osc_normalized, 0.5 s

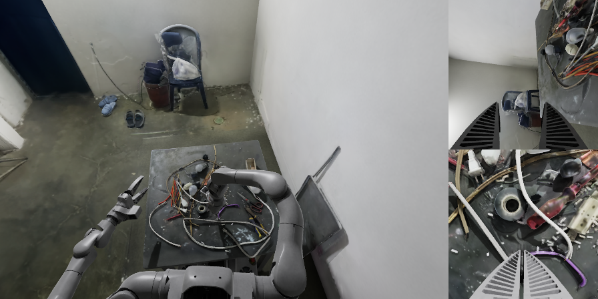R 434 13 44, 3 3 -100, 82 -58 1, 2. L 508 411 222, 94 -27 -22, -25 -6 -97, 79. Camera -83 -39 1281, 63 1 -78, 4 -100 1

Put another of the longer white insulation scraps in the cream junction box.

[0.388, -0.241, 0.339, 0.109, -0.173, -0.279, 1.00, 0.000, 0.000, 0.000, 0.000, 0.000, 0.000, -0.34]
